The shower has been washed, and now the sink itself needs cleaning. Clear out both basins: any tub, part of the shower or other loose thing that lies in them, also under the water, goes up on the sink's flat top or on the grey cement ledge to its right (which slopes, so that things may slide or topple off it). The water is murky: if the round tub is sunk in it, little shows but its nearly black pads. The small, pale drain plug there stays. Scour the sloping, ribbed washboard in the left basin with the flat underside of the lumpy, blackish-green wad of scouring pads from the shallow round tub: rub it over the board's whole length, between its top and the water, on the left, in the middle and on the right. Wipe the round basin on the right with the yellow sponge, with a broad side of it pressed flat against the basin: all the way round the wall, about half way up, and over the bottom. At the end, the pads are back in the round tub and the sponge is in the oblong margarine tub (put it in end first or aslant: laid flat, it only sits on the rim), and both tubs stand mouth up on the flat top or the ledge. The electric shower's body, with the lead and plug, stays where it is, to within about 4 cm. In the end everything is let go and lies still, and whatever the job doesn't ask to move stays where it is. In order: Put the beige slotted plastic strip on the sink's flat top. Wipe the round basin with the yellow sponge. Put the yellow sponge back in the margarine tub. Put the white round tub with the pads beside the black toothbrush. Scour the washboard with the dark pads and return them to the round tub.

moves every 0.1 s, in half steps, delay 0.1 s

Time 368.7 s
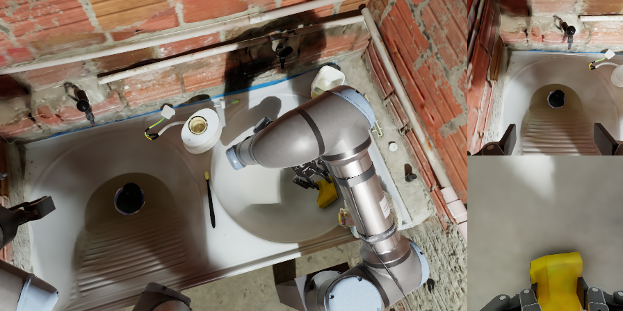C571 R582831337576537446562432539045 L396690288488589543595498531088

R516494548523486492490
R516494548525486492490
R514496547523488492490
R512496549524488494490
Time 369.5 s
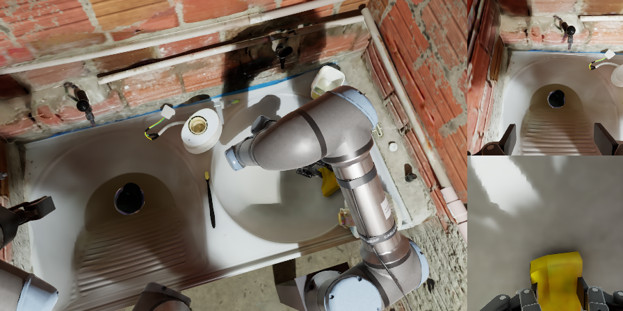C571 R585830349583542463554422531045 L396690288488589543595498531088

R504498547525486499490
R501498548525486499490
R501498548527486499490
R499498549527486501490
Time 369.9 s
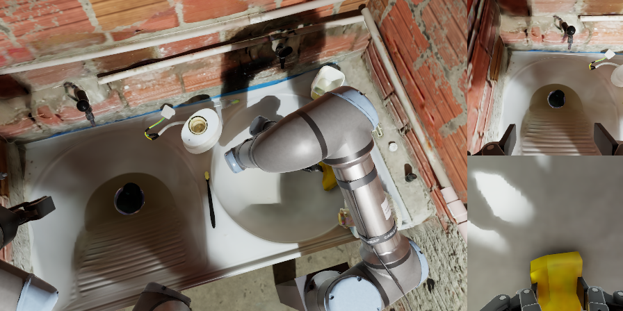C571 R585829354585545472552418526045 L396690288488589543595498531088

R498498545525488501490
R496498545524488502490
R496498546524486502490
R493498548526486503490
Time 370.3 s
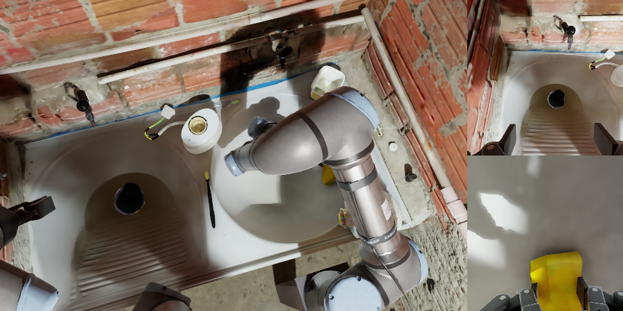C571 R584829360586548481551416520045 L396690288488589543595498531088

R492498552528484504490
R494498544524486502490
R490498543524488504490
R488498542523488506490
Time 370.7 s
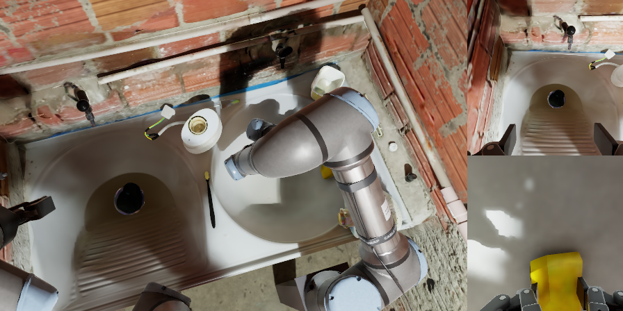C571 R583829365586551491551416515045 L396690288488589543595498531088

R486498544525488507490
R483498545525488509490
R483498545523488508490
R486498536519492505490
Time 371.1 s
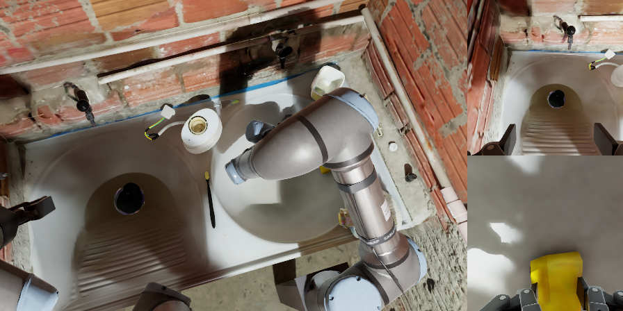C571 R582829369585553500553416509045 L396690288488589543595498531088

R490498530515492504490
R491498526514494504490
R483492516510496503490
R478486506508496502490
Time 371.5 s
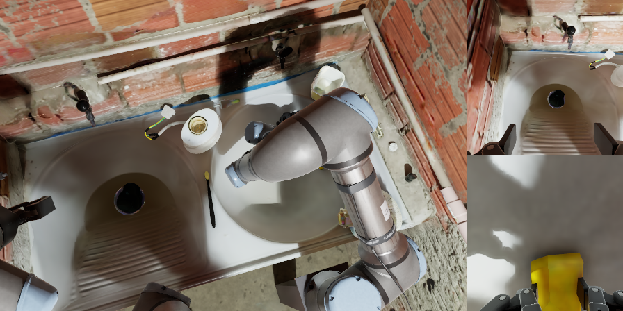C571 R580828373583555507555417505045 L396690288488589543595498531088

R472480496
R468478487
R465476482
R464476480
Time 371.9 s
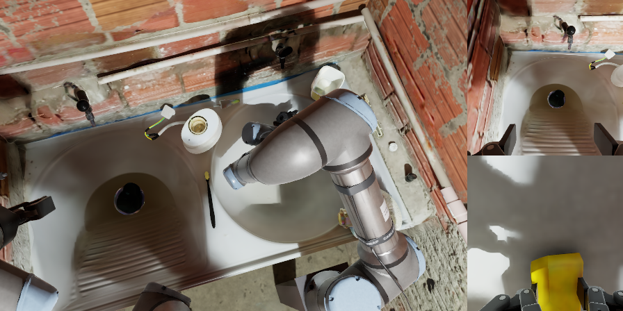C571 R576826373583556509555417504045 L396690288488589543595498531088

R472482482
R481488486
R490494491
R495498495
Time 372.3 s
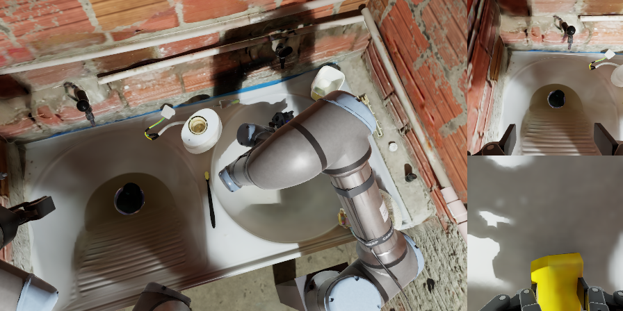C571 R573824371583556509555417504045 L396690288488589543595498531088

hold
hold
hold
hold
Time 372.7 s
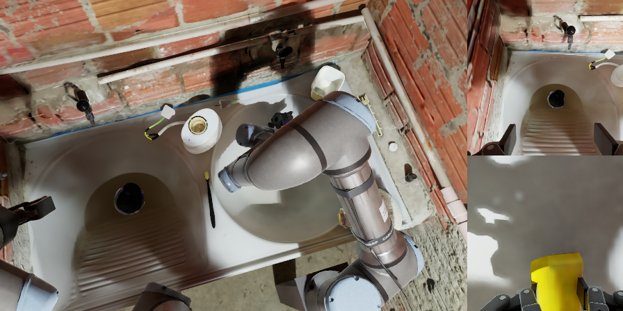C571 R572823371583556509556417504045 L396690288488589543595498531088

hold
R501498502499500504490
R505492505497502510490
R508482510497500520490
R509468519497500532490
R513452528498496545490
R514432539501490556490
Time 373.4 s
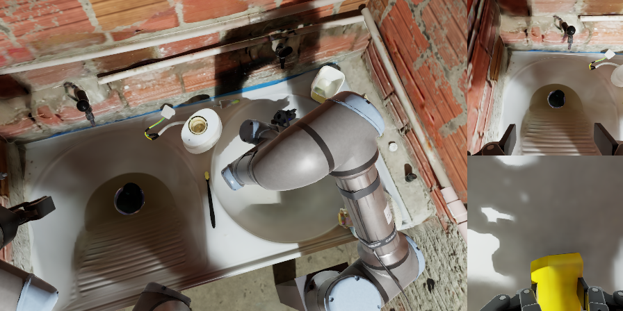C571 R573821372577563508563423505045 L396690288488589543595498531088

R516412548505482564490
R518390555513474568490
R521370560519466565490
R524352563527460561490
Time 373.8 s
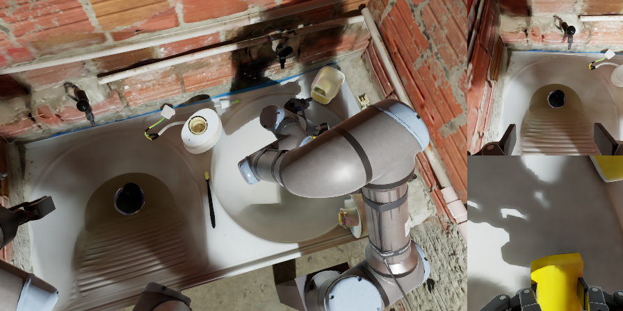C571 R575811378556581514581442509045 L396690288488589543595498531088

R527340559535456553490
R531334552538454544490
R532340542540458534490
R531360531537462525490
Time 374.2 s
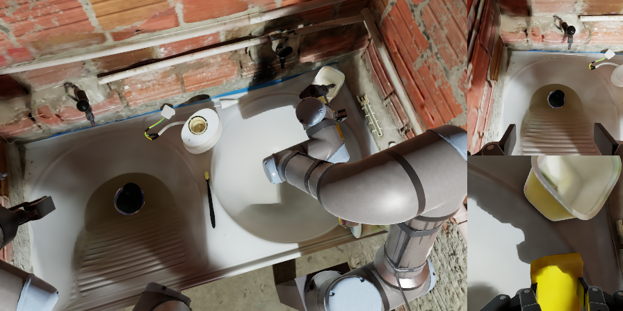C571 R578792385533588534590460518045 L396690288488589543595498531088

R523392521529472516490
R517428513520482510490
R511458507511490505490
R505478504506494502490
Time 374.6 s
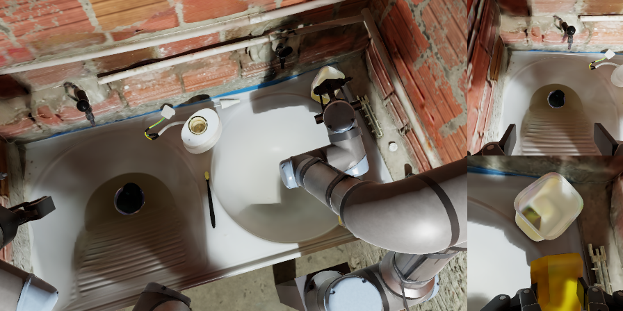C571 R581780387523585547590463523045 L396690288488589543595498531088

R503488503
R502494501
hold
hold
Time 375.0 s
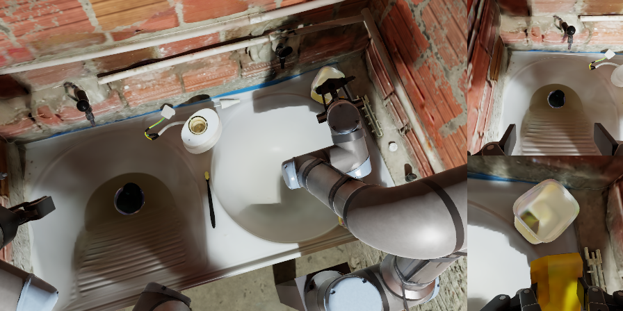C571 R581778388522585548590463524045 L396690288488589543595498531088

R501500502499500502490
R500504506499498510490
R500508515499492520490
R501506525500486531490
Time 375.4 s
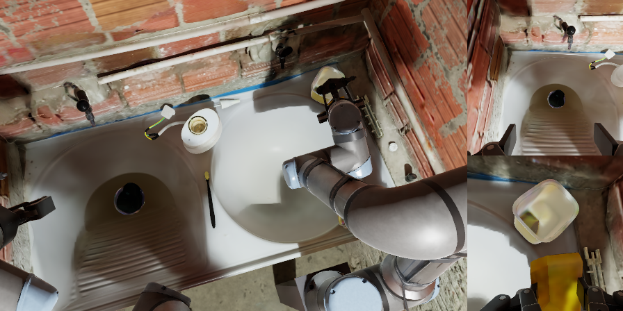C571 R581778388520585548590465525045 L396690288488589543595498531088

R504504532501480542490
R506492539506474547490
R511478544510470553490
R517462544517468552490
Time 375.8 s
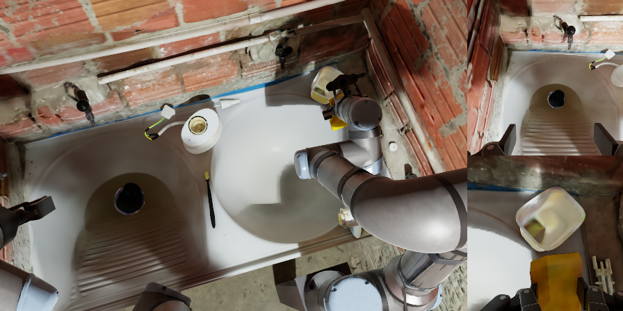C571 R582778392500587550593481533045 L396690288488589543595498531088

R524450542524466550490
R527442537525468544490
R529444529525472536490
R523454521522480527490
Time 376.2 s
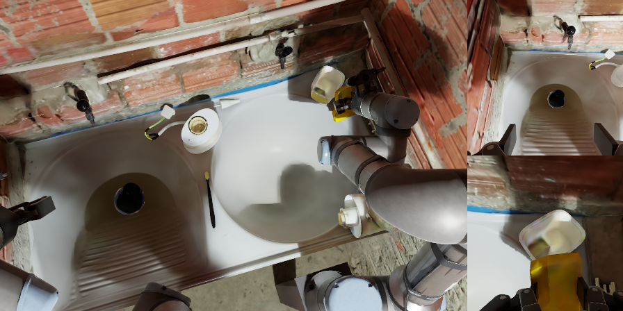C571 R584772397475579556590497544045 L396690288488589543595498531088

R517468513514486516490
R511482507508492508490
R505492504505496505490
hold
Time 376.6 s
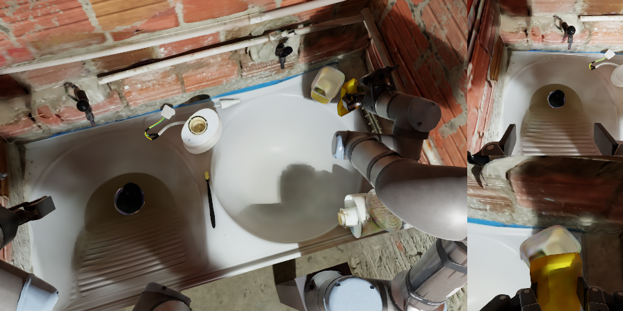C571 R586768398467574559587500549045 L396690288488589543595498531088

hold
hold
hold
hold
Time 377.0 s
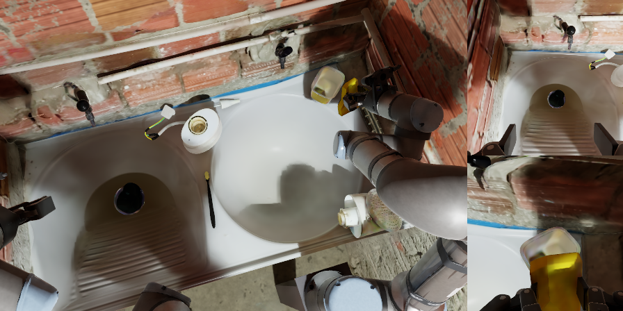C571 R587768398466573559587500549045 L396690288488589543595498531088

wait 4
R495500511
R488498522
R483498531
R479498538
R478498542
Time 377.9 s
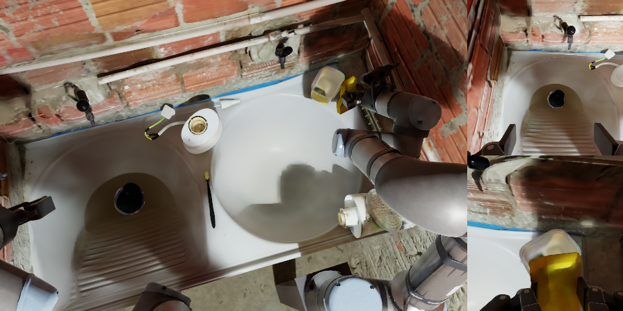C571 R585768401466573559587500549045 L396690288488589543595498531088

R476498543
R476498543
R480500534
R480500534
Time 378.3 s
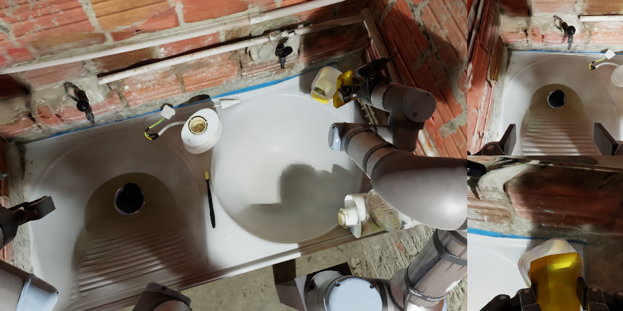C571 R583768406466573559587500549045 L396690288488589543595498531088

R480500534
R479500538502500501490
R478498542
R478498542
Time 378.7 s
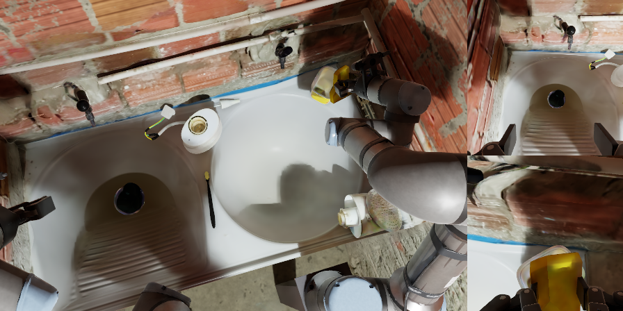C571 R580768410466573560587500549045 L396690288488589543595498531088

R478498544
R478498544
R480500534
R480506534
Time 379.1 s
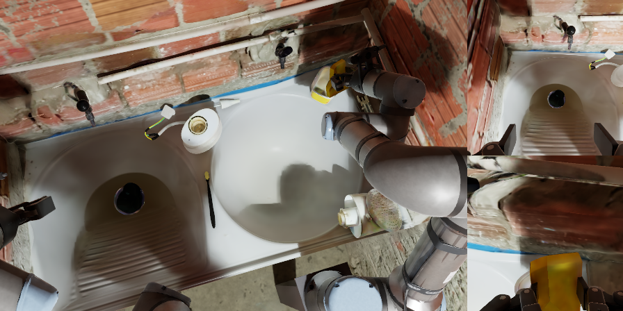C571 R578767416466572560587500549045 L396690288488589543595498531088

R481512532
R480518534499502498490
R480522536
R480522536
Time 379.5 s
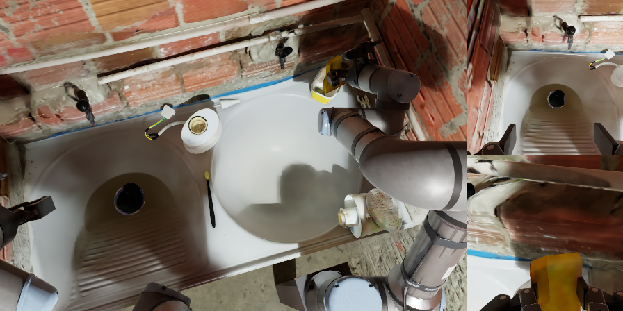C571 R575769420467573560587500549045 L396690288488589543595498531088

R479524538497500497490
R484520529
R488526520
R493532511495500496490
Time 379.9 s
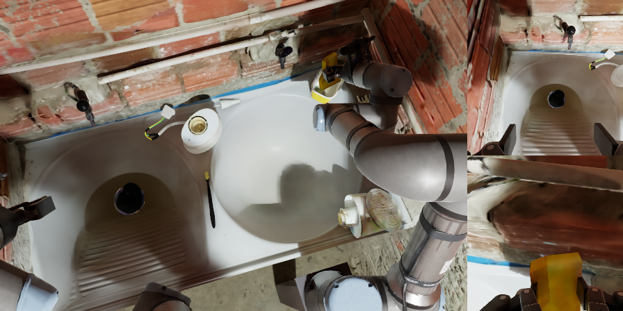C571 R573771423467573559587499549045 L396690288488589543595498531088

R496540505495500496490
R499546502493500496490
R499548502493500496490
R500550500493500496490
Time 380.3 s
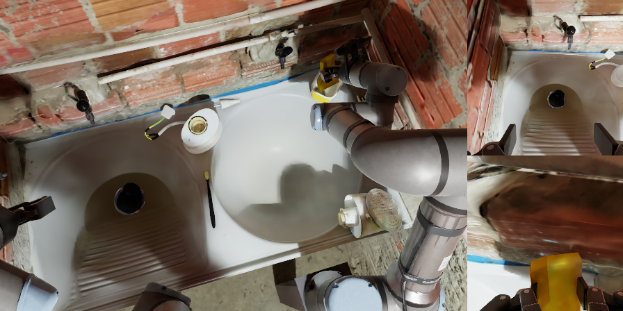C571 R573776424469575558587499549045 L396690288488589543595498531088

R498550499493500496490
R498542499495500496490
R498536499
R500524500
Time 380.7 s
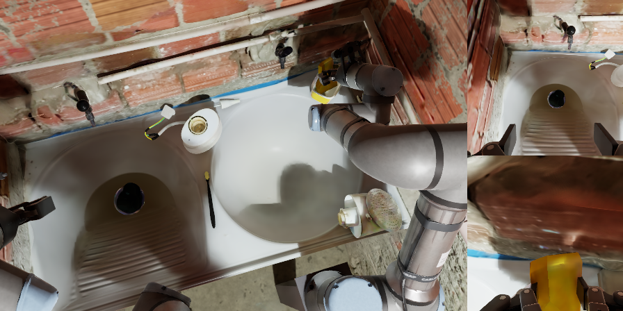C571 R573782424470577556587499548045 L396690288488589543595498531088

R500516500
R500508500500500500524
R500504500500500500524
R500502500500500500524
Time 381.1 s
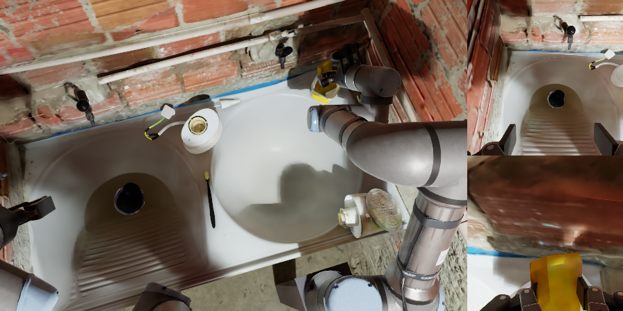C571 R573784424470578555587499548045 L396690288488589543595498531088

R500502500500500500524
R500500500500500500519
hold
hold
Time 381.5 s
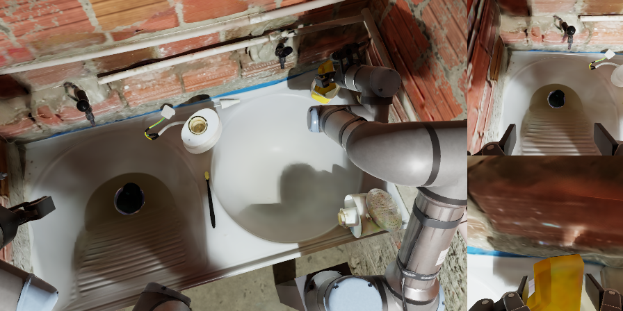C571 R573784424470578555587499548068 L396690288488589543595498531088

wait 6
R504490495
R505478491
R508468486
R511460482
R511464482
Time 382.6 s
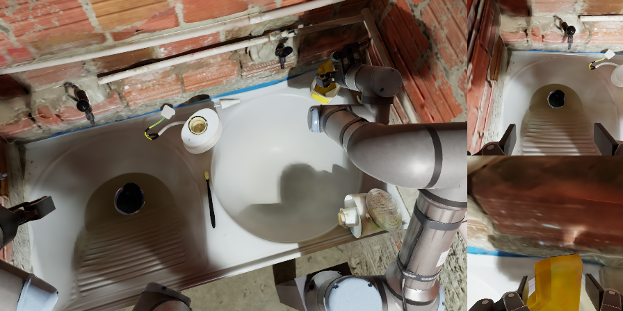C571 R573781423470578555588499548068 L396690288488589543595498531088

R512464480500500500516
R512464478500500500516
R513462475500500500516
R514460473500498500516
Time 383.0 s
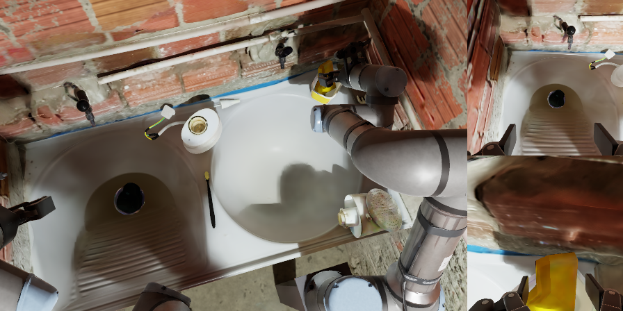C571 R574778421470578555588499548075 L396690288488589543595498531088

R516460471
R516460471
R516460471
R513466475
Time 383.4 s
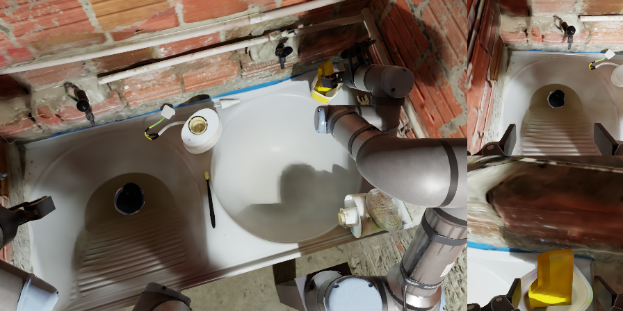C571 R576772418470578555587499549084 L396690288488589543595498531088

R509474482
R508484488
R504490493
R503494497
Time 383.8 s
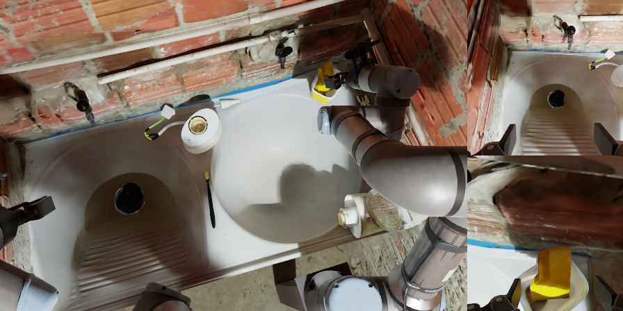C571 R577770416470578555587499549084 L396690288488589543595498531088

R501496498
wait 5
L495510505
L486534515499498498500
L471574531496498493500
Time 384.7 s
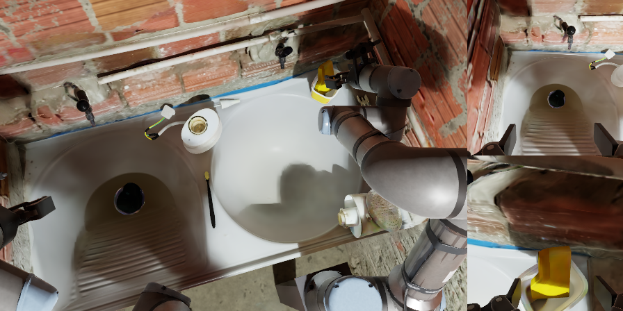C571 R577769415470578555587499549084 L396691288488589544595498531088

L459624551492496490500
L457674567492494485500
L464718577488492484500
L482752580486490482500
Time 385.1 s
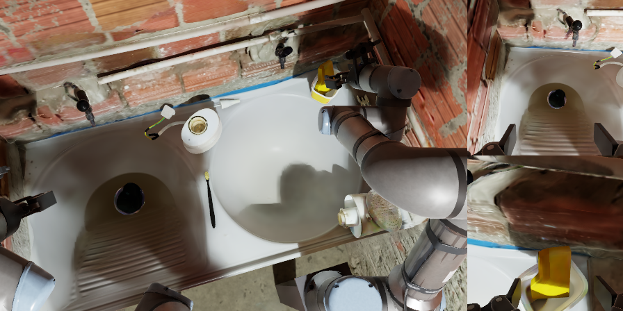C571 R577769415470578555587499549084 L391706295491591541594494533088

L494702561489492487500
L514714554489492487500
L534716542487492486500
L551726535487492488500
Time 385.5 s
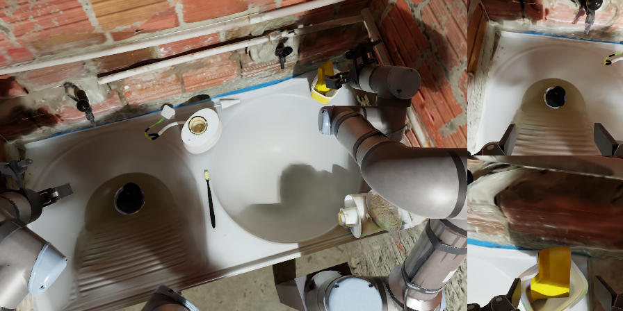C571 R577769415470578555587499549084 L390733303496593536592490537088

L562718523487492488500
L563690511488494491500
L555644503489494493500
L539594500493496494500
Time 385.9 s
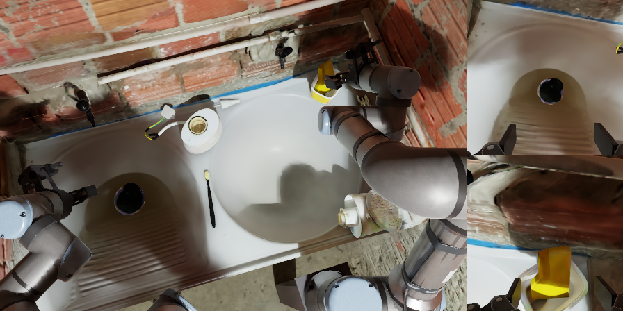C571 R577769415470578555587499549084 L396756306499595531591488540088

L525554499
L513528499
L506514500
L502508499
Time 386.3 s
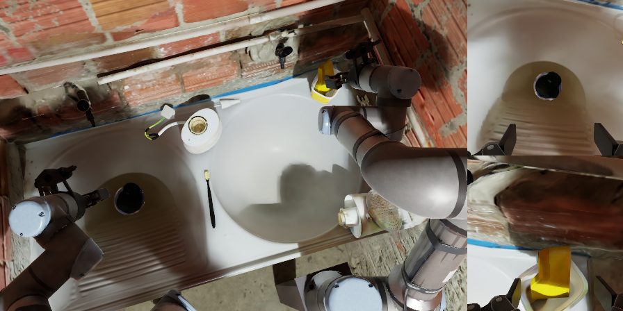C571 R577769415470578555587499549084 L400764306500596529590487542088

L502504499
hold
hold
hold
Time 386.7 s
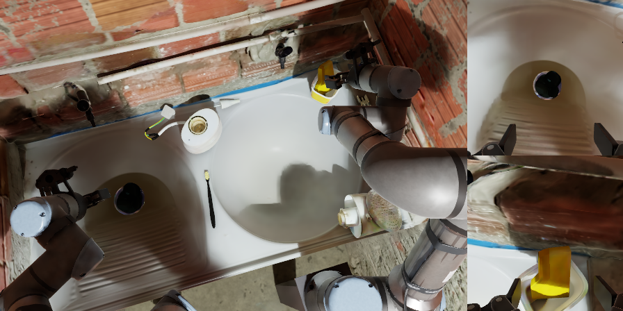C571 R577769415470578555587499549084 L400765305500596529590487542088

hold
L497504503
L489522509
L478548521497498497500
L466582532493496494500
L455618542492496492500
L450652546491494489500
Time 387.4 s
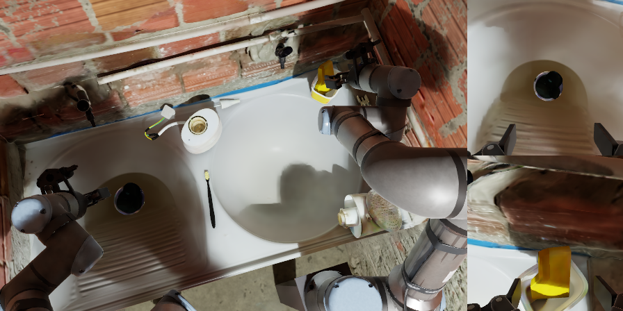C571 R577769415470578555587499549084 L397772308502596528589486543088

L452686547489492487500
L458714540487492486500
L469734531488492484500
L482746520487492486500
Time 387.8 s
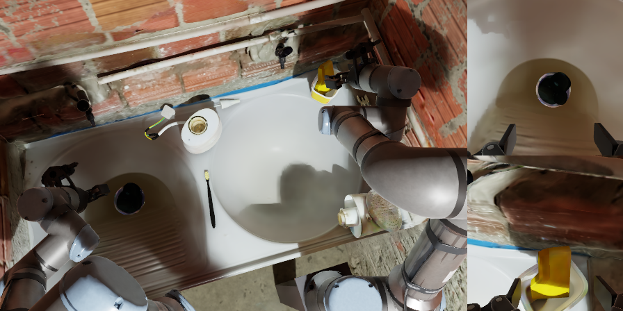C571 R577769415470578555587499549084 L392794313506597523587483546088

L496748507487492486500
L507738496487492486500
L516714486489492489500
L522680481491494489500
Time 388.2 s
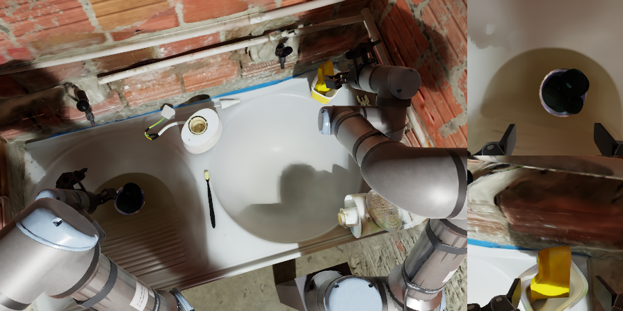C571 R577769415470578555587499549084 L391824314511598518584481550088

L519634482494496492500
L514586487495498495500
L508550492
L505526497
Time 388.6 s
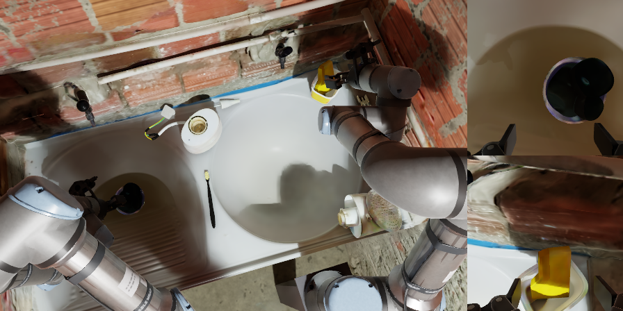C571 R577769415470578555587499549084 L393839312514598515583480552088

L501512498
L500506500
hold
hold
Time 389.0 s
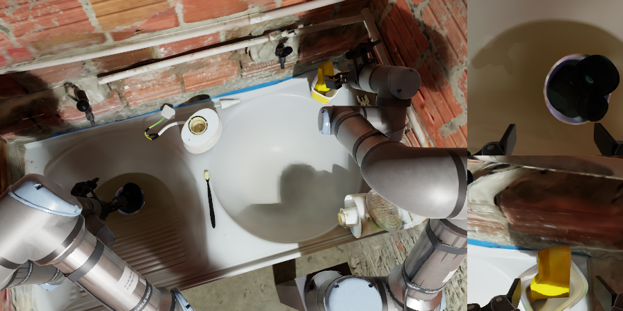C571 R577769415470578555587499549084 L394840312515598515583480552088

hold
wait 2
L500498500500498500460
L500498500500498500460
L500498500500500500460
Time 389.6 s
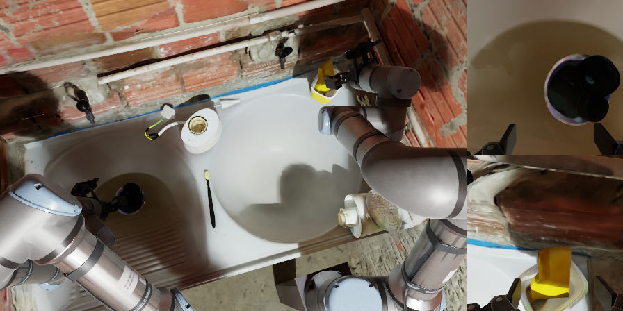C571 R577769415470578555587499549084 L394840312515598515583480552087

hold
L500498500500500500460
L500498500500500500461
L500498500500500500470
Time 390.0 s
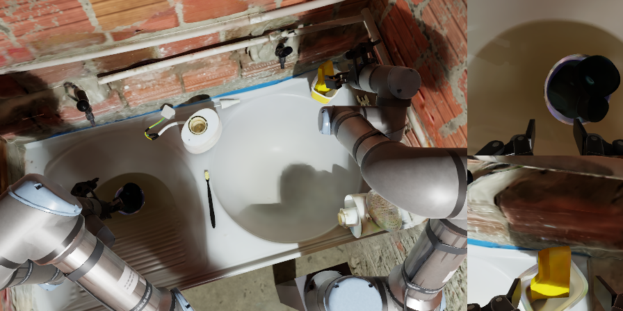C571 R577769415470578555587499549084 L394840312515598515583480552048

L500500500500500500470
L500500500500500500485
hold
hold
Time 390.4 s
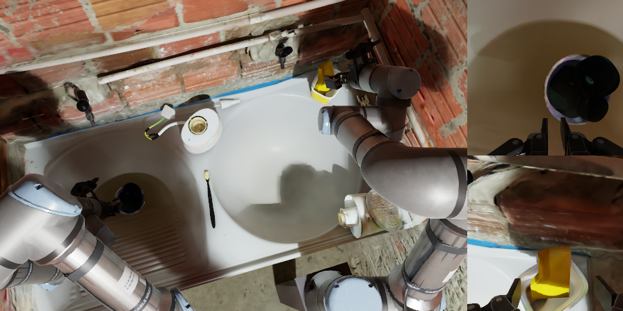C571 R577769415470578555587499549084 L394840312515598515583480552018

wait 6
L494510507
L490518514496500501500
L485526519494500500500
L483532522490498499500
L481536524490498497500
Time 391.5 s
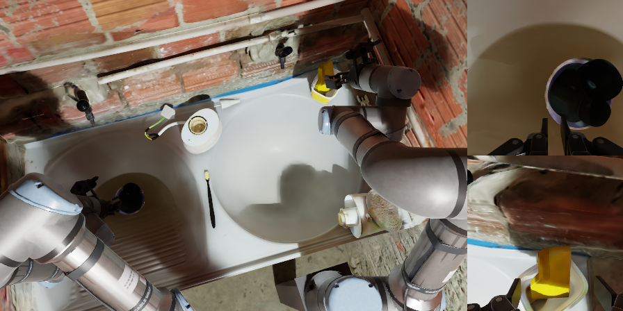C571 R577769415470578555587499549084 L392842314514598514583481553018

L481538524490498497500
L484540521490498497500
L489544518492500498500
L494544513494500498500
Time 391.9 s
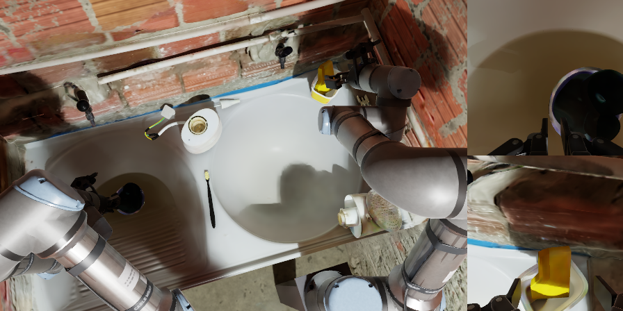C571 R577769415470578555587499549084 L390847317515598510582482554018

L497544512
L499542510
L500534506
L501528504
